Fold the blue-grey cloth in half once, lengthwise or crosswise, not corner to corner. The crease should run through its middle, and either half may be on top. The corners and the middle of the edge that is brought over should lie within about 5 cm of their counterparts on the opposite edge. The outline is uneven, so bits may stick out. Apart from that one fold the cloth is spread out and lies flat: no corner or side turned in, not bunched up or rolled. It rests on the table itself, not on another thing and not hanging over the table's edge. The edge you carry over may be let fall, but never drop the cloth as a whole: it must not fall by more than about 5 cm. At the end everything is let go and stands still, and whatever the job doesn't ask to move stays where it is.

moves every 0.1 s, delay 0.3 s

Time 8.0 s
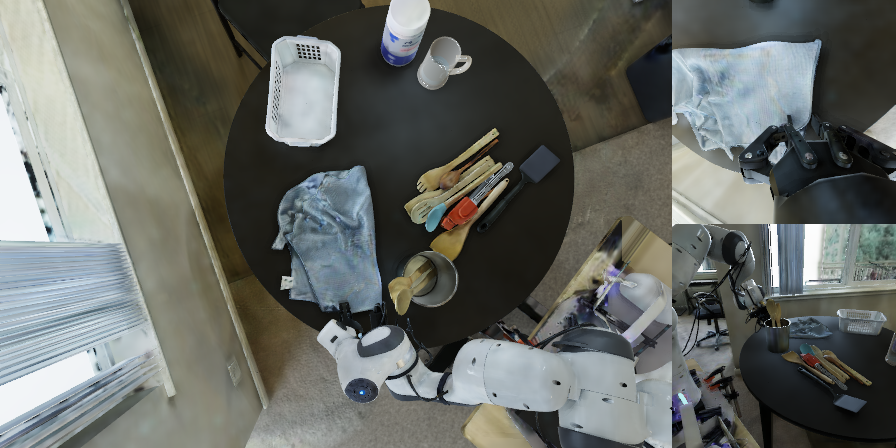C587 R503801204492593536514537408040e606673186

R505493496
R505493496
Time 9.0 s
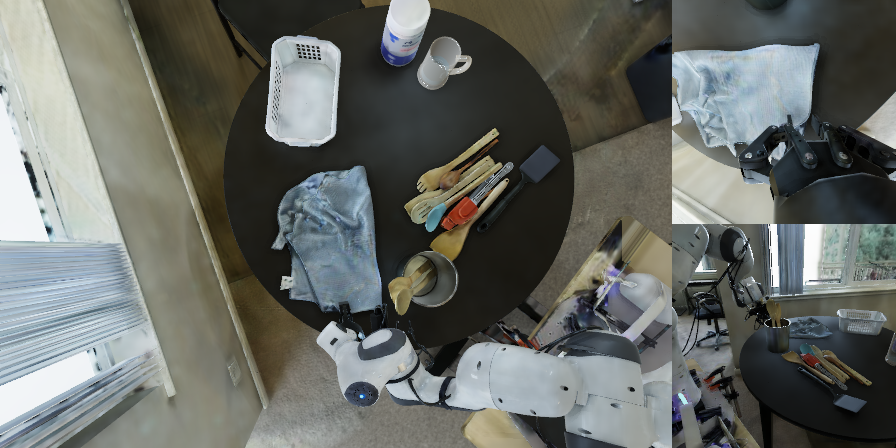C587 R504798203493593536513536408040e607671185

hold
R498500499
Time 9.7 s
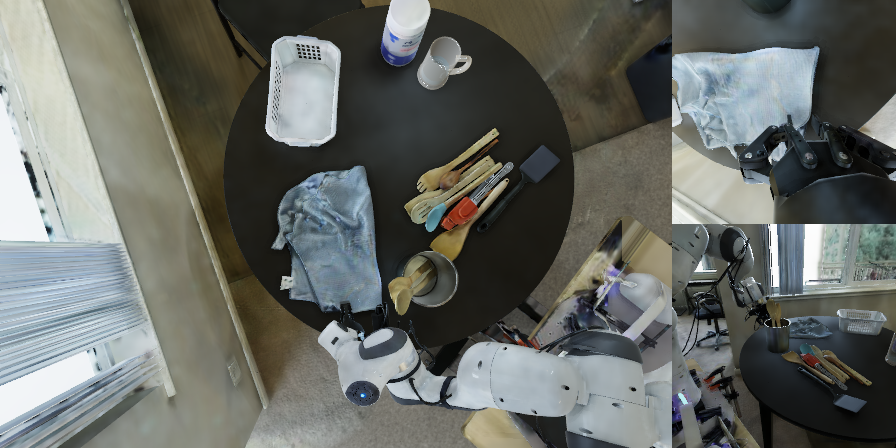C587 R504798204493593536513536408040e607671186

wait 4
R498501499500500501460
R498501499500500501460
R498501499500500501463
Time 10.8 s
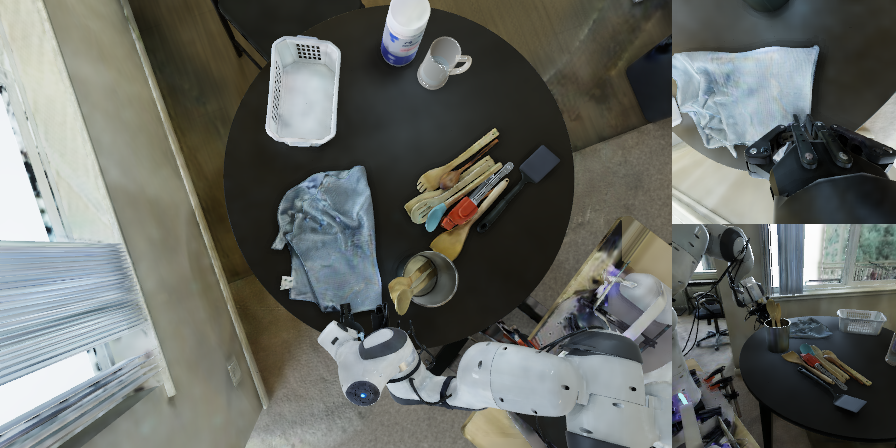C587 R504798203492593535513536408009e607671186

R500501500500500500492
R500501500500500500492
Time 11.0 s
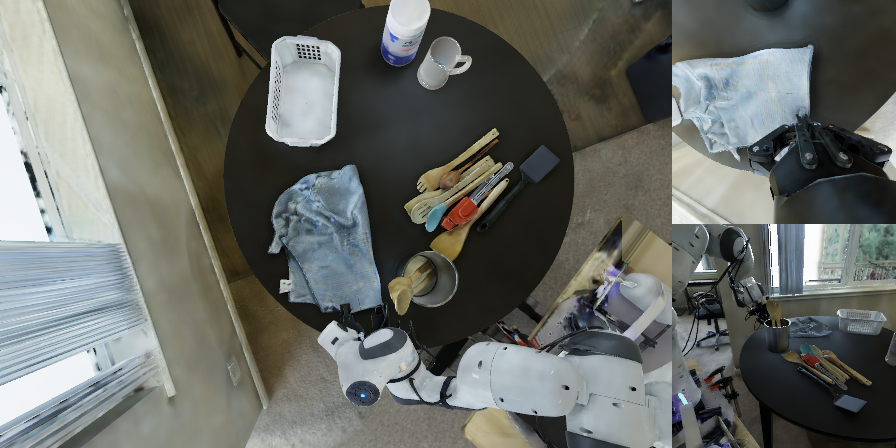C587 R504798203492593535513536408008e607671186

hold
hold
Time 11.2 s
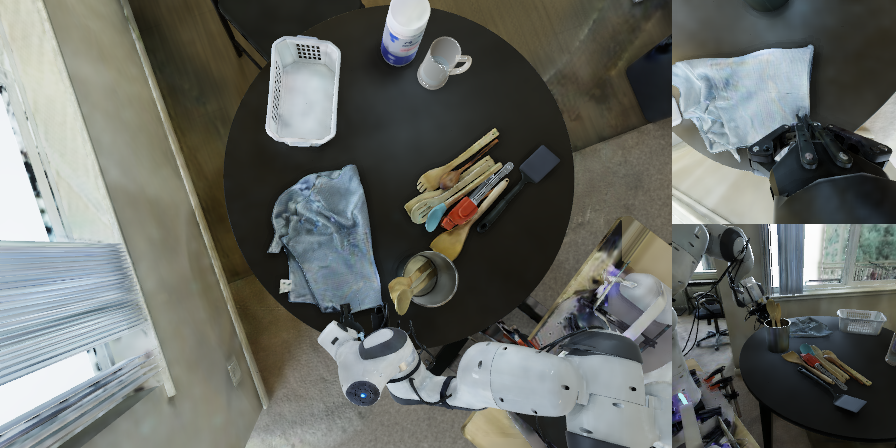C587 R504798203492593535513536408008e607671186

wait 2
R498490500499501502492
R495480500498501504492
R489463501500501504492
R486449502502502503492
R485439505506501502492
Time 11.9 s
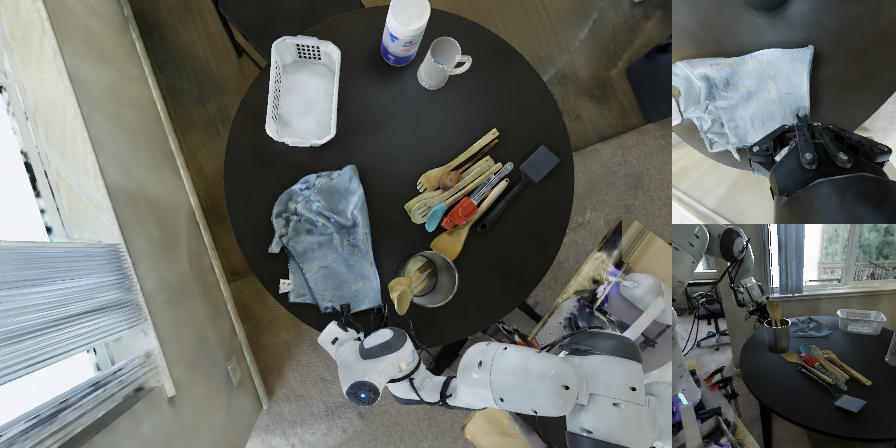C587 R502796204491593535513536407008e608670186

R486435508510501500492
R493453506508501499492
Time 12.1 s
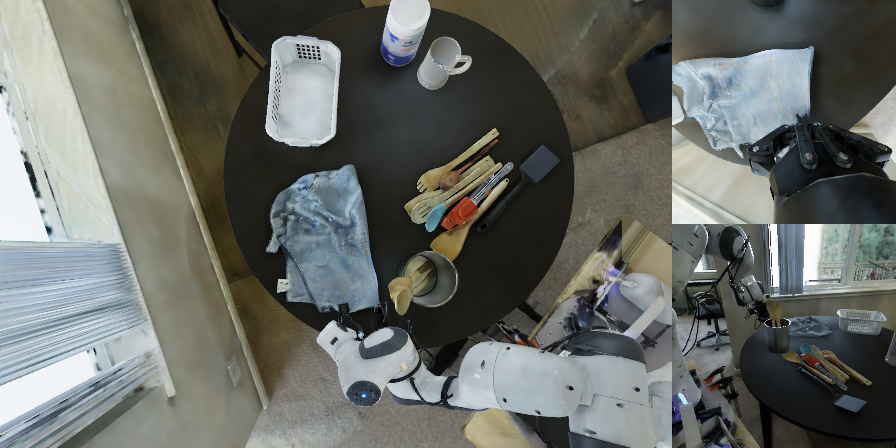C587 R500790204488593535511537408008e609668185

R499471503506501498492
R503487501503501497492
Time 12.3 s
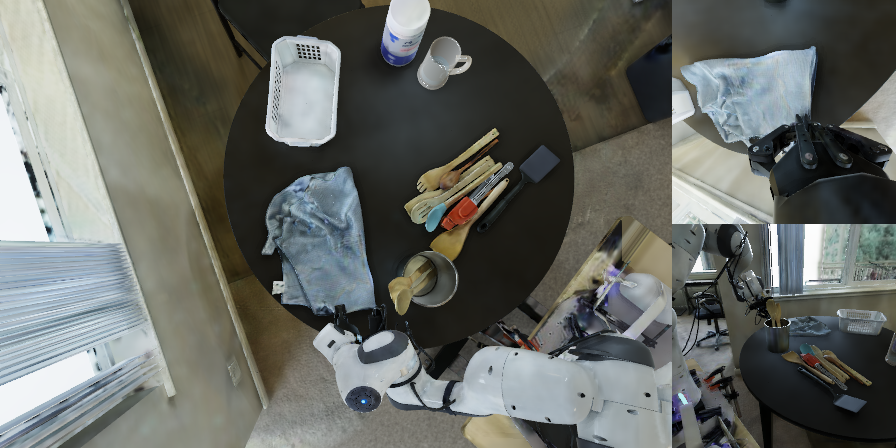C587 R497783205486592538510539409008e610666184

R505496502502501497492
R505498503502501497492
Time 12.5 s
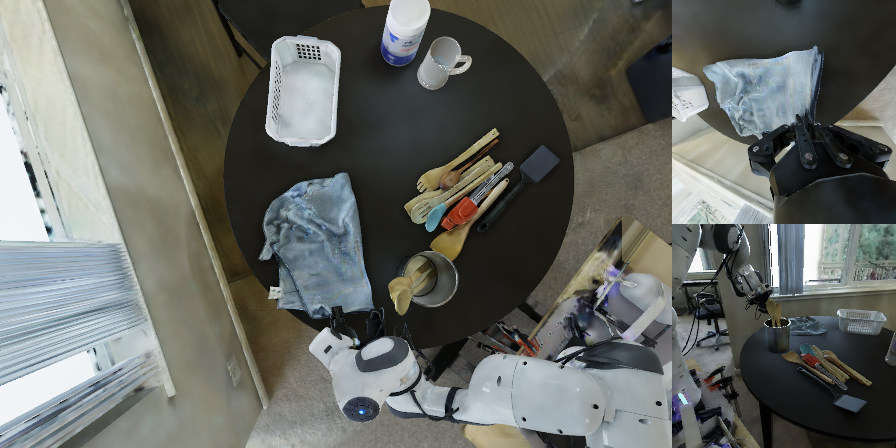C587 R496777205485590541510542410008e611664182

R505498502502501497492
R504497502501501497492
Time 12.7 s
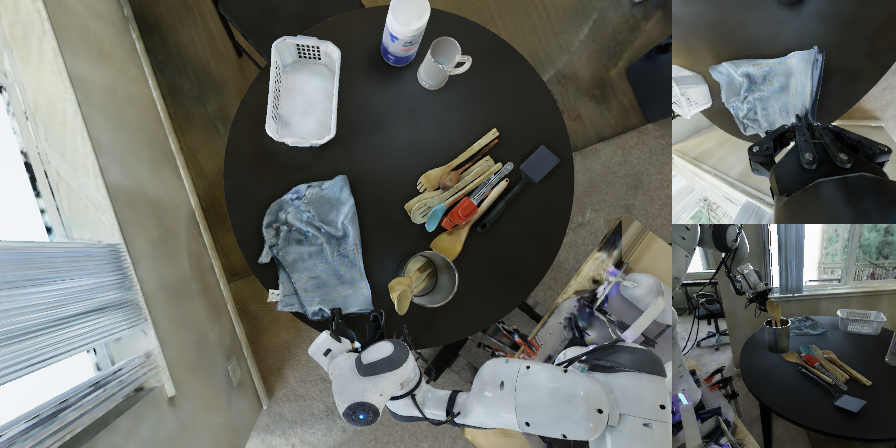C587 R496776205485590541510543410008e612663182

R502497501
R500496500
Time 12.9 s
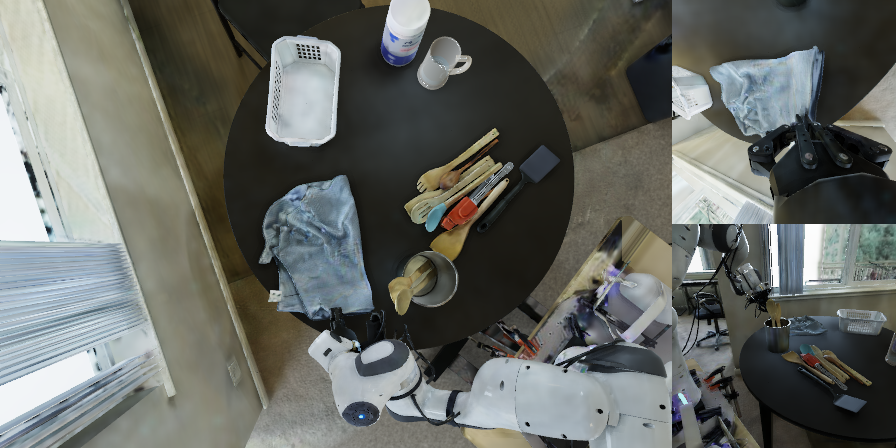C587 R497777206487590542510543410008e611663182

R499497501
R499498500
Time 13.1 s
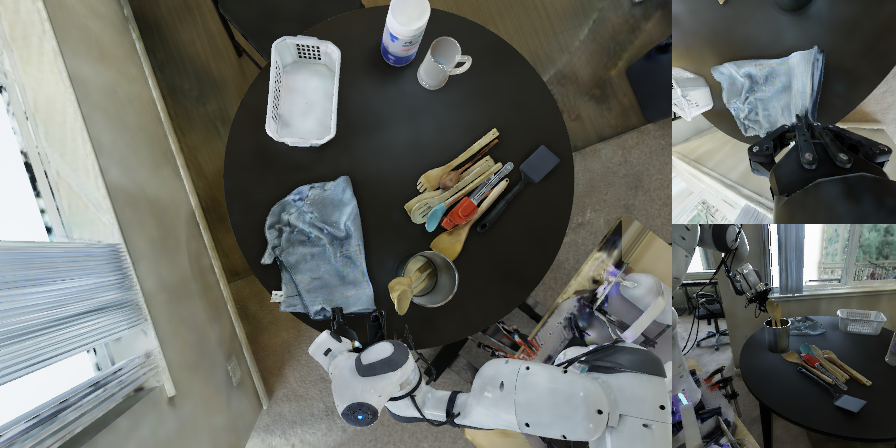C587 R497777206488590542510543410008e611663182

hold
hold
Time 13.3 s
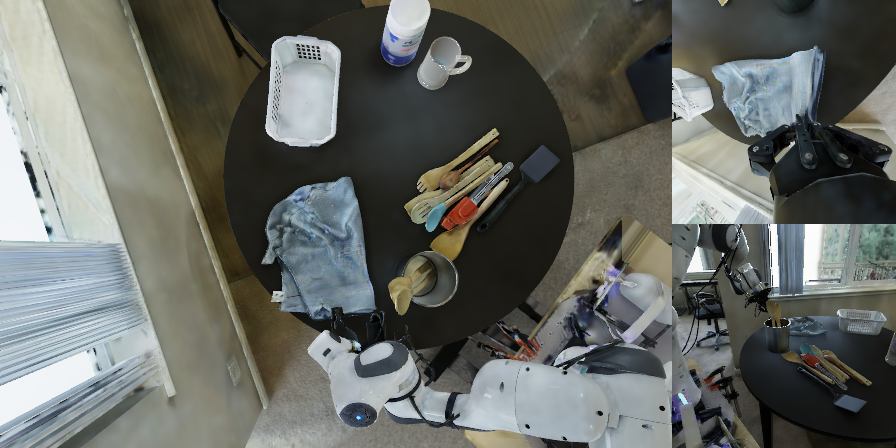C587 R497776206489590542510543410008e611663181

hold
hold
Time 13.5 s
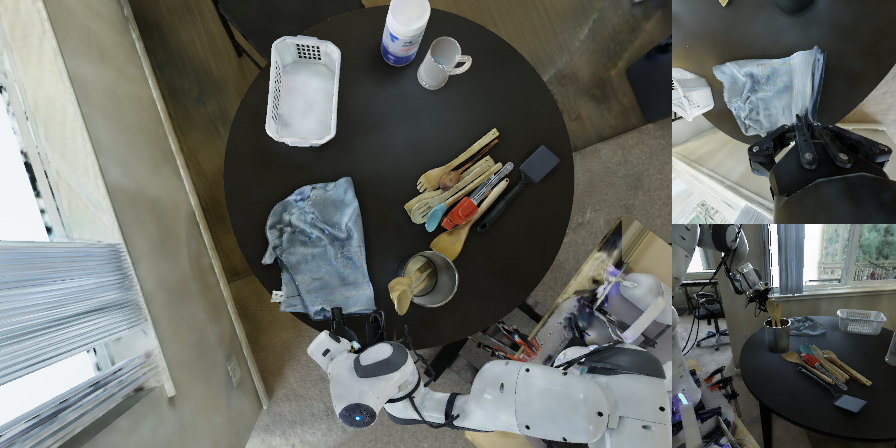C587 R497776206489590542510543410008e611663181

R498487503505502501492
R495474506510504501492
R489461510515509501492
R483454513518513502492
R479456517520517503492
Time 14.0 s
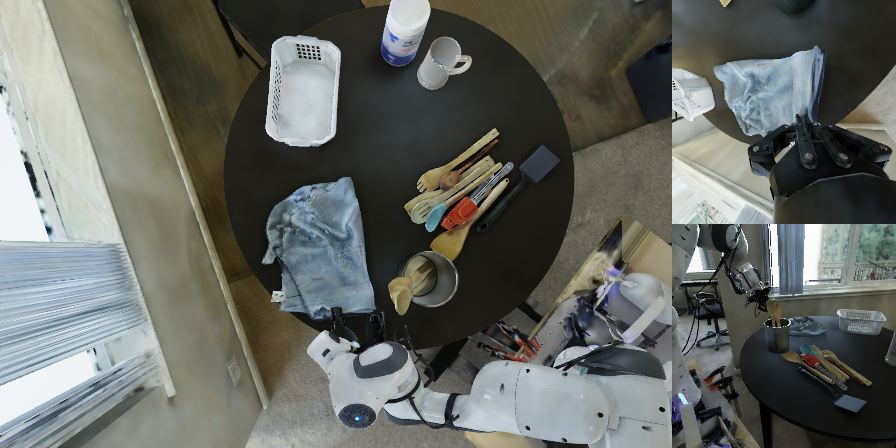C587 R497774207490589544510545411008e611663180

R476463522520519503492
R476473527519520502492
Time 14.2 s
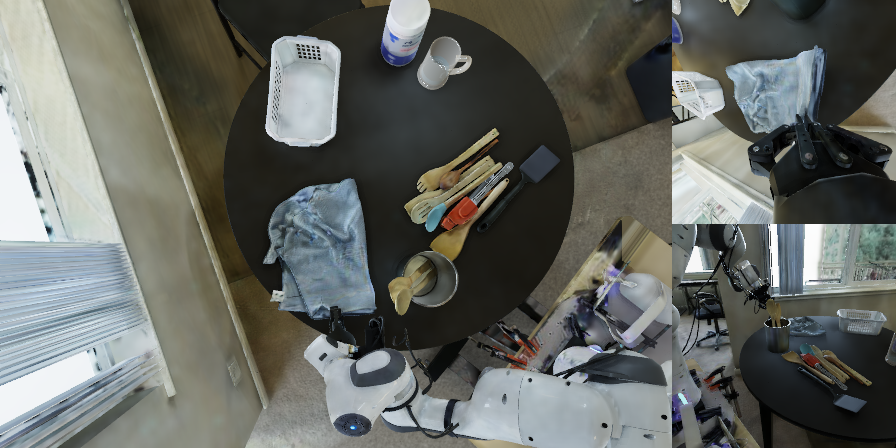C587 R495765208494584554505554416008e610663176

R475483532518521502492
R477491538519520501492
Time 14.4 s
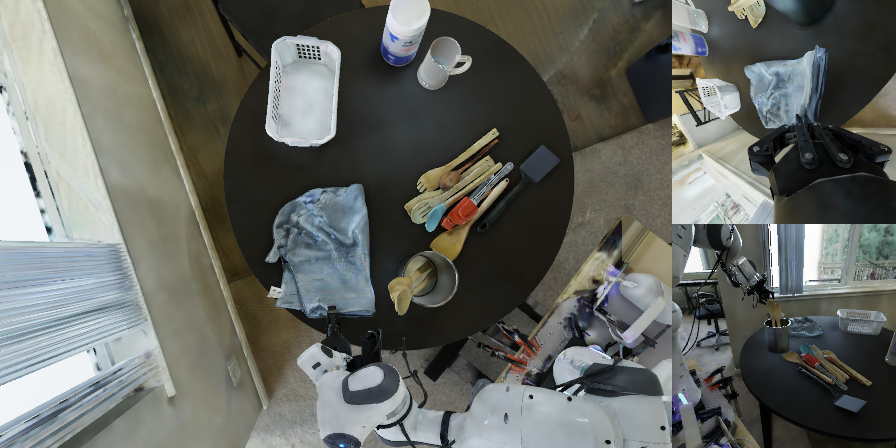C587 R494758210498580560500560420008e609664173

R480496542520520500492
R487500547518515500492
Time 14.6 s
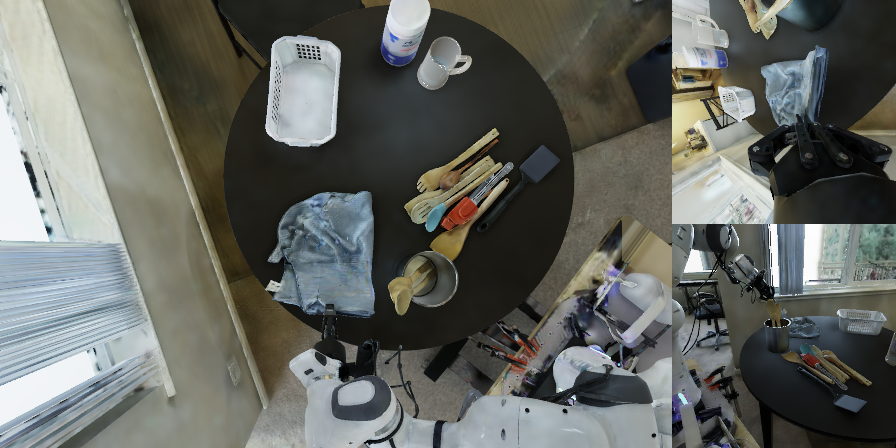C587 R493753213505574567493567426008e605667170

R493503550517510500492
R497505548514506501492
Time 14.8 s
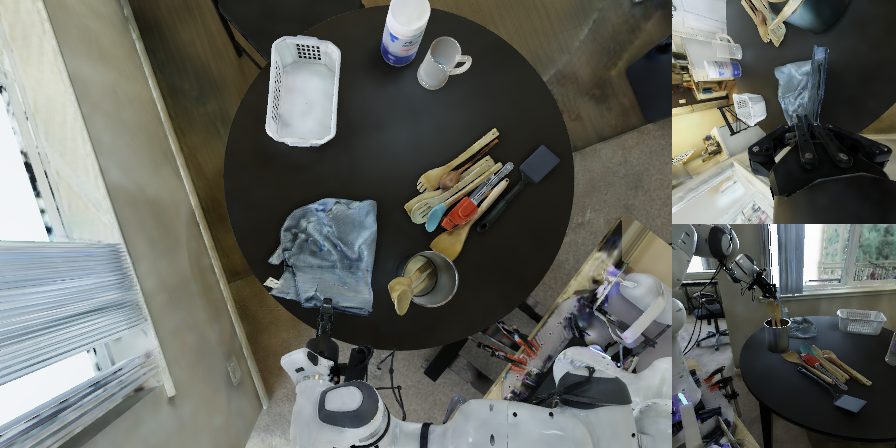C587 R492750218512568572488573433008e601674168

R502506550506504503492
R505509550498503505492
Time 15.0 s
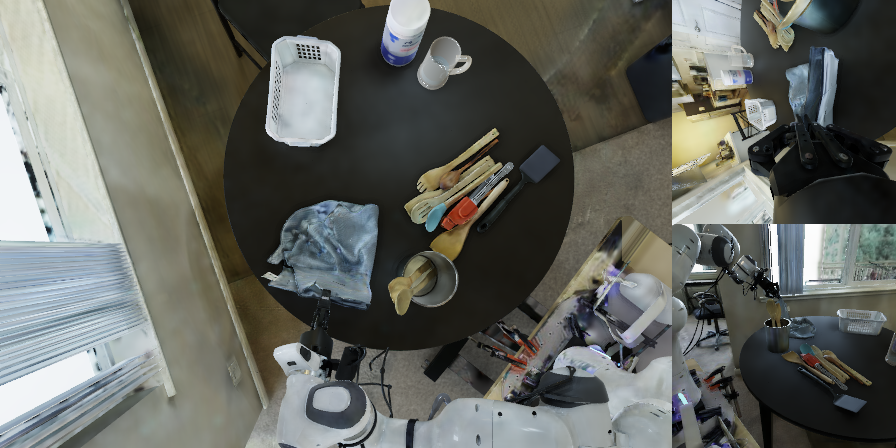C587 R492749226518561577485579441008e597680168

R505510546493501506492
R505513547486500508492
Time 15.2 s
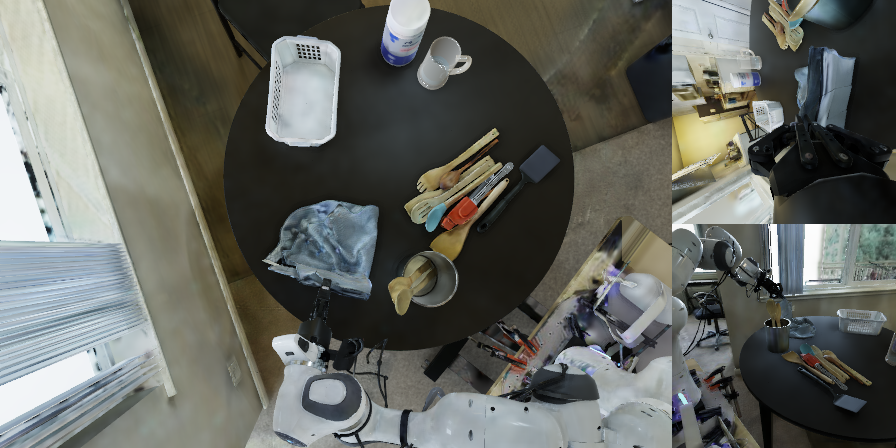C587 R493749230520558579485581444008e597682169

R507515544480499509492
R509516540476498509492
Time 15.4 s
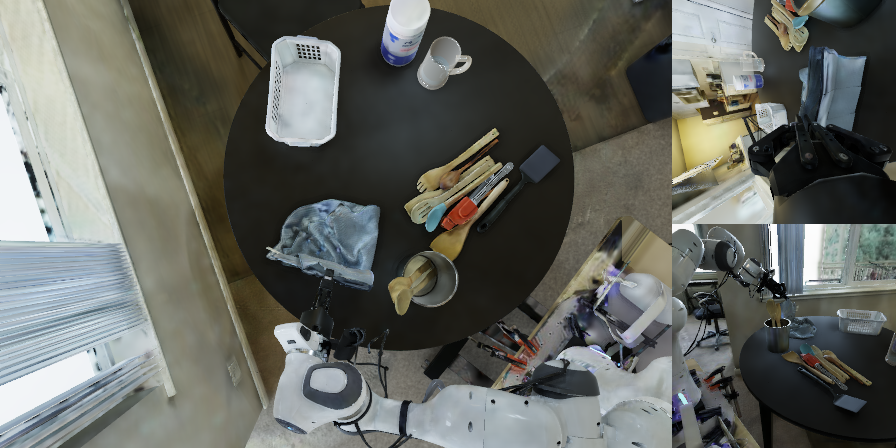C587 R494749237521559578482580443008e597682172

R510516537475498510492
R510517533474497510492
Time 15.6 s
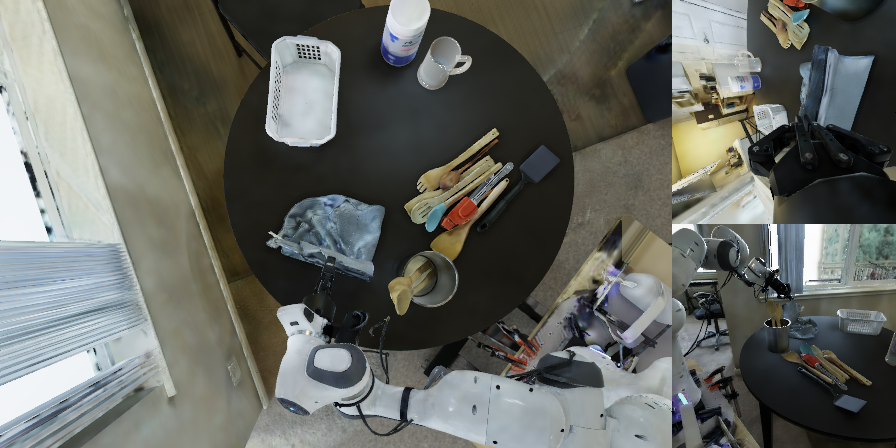C587 R495750244520566573479575437008e599680176

R510519530475497510492
R509522528475498510492
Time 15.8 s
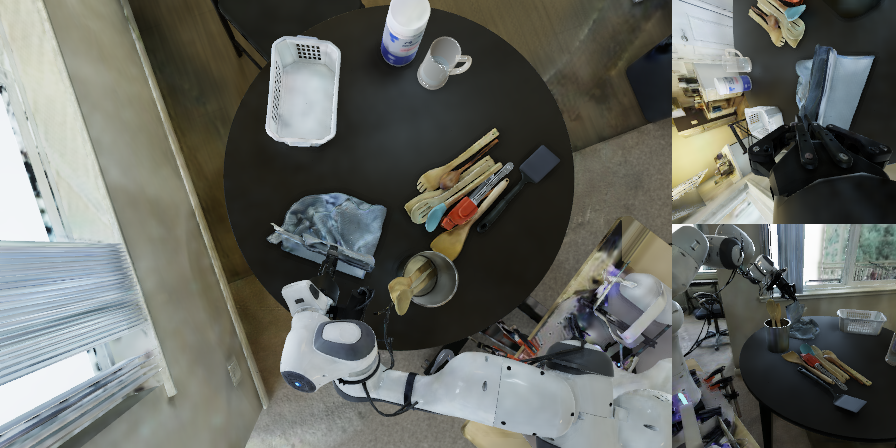C587 R497751251517575564476566429008e601678182

R508523527475498511492
R507525527475498511492
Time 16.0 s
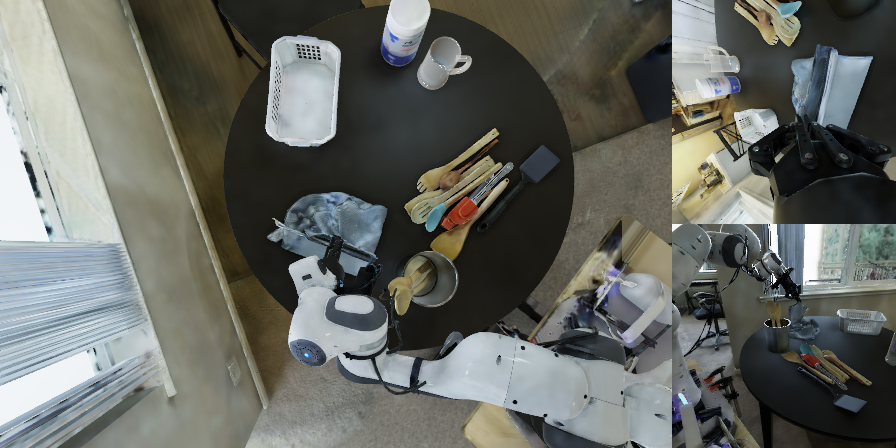C587 R499753256513584553473555421008e604677187

R506527528475499511492
R504530529476499511492
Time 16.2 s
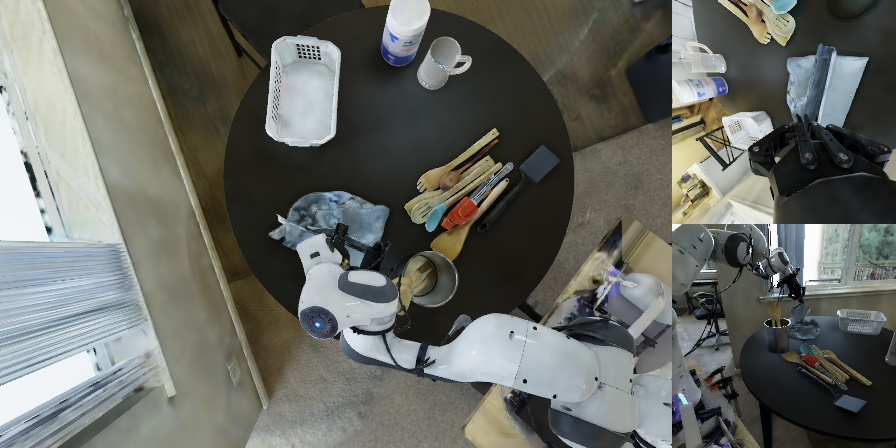C587 R501755260510590542472543414008e607676193

R501532530478500511492
R497534531480500511492
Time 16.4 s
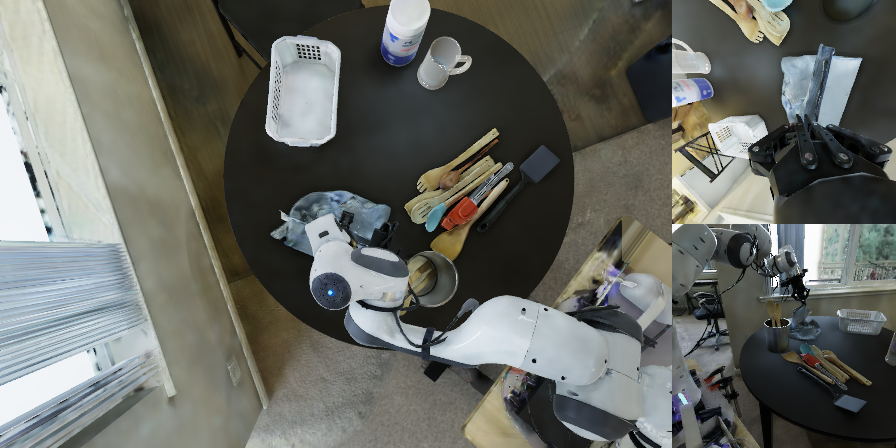C587 R503757263506595530471531410008e610676198

R496535532483500510492
R496530534489501507492
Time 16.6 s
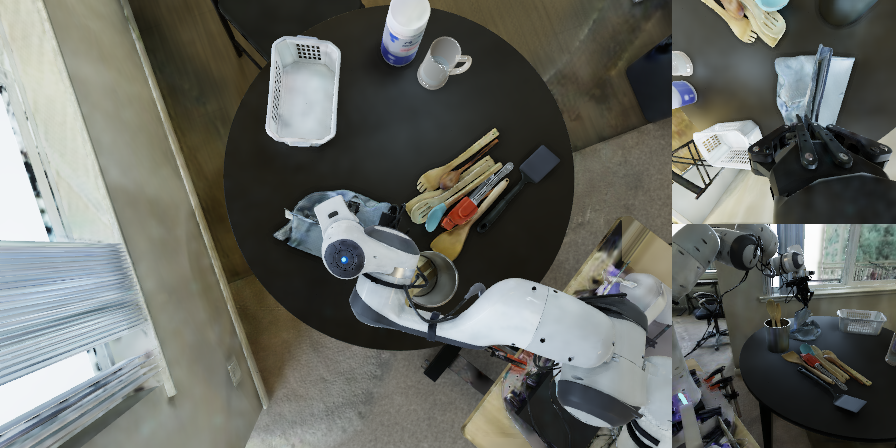C587 R506760266503598519470519407008e612678202

R498524533495501505492
R499518530498502503492
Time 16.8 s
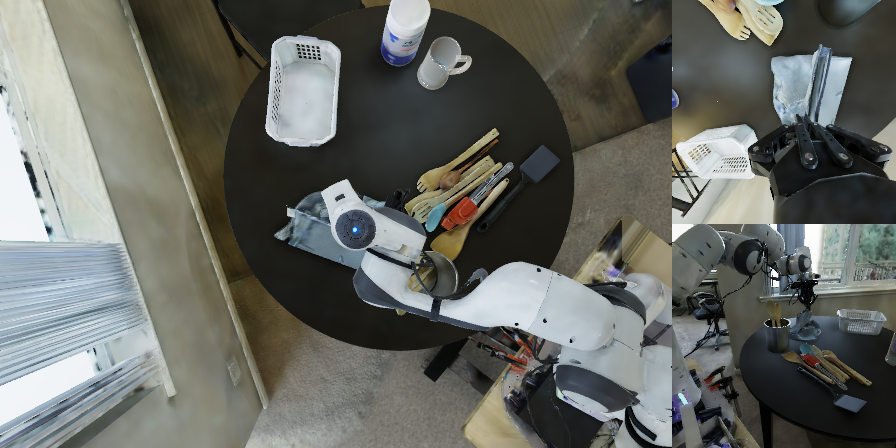C587 R507765271498600509470508405008e613683207

R498512521499502502492
R500511519
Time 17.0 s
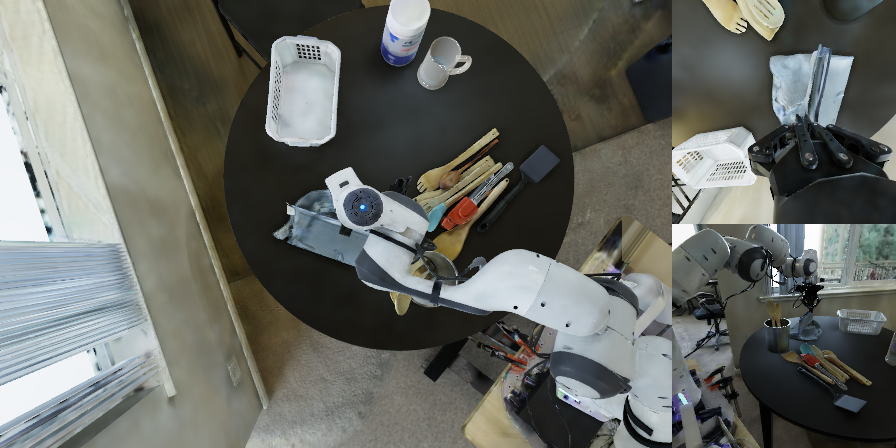C587 R507768275497600507470505405008e613687209

R500512518
R501513517
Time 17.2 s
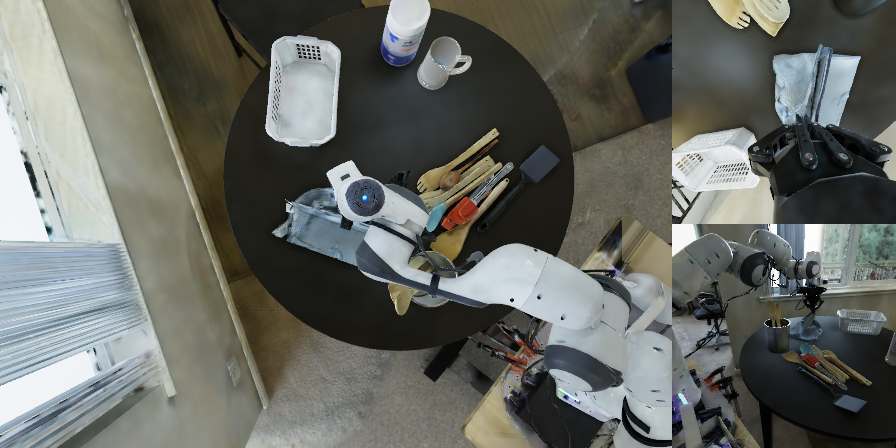C587 R507769277496600506470505405008e612689210

R502514517
R502515517501502501492
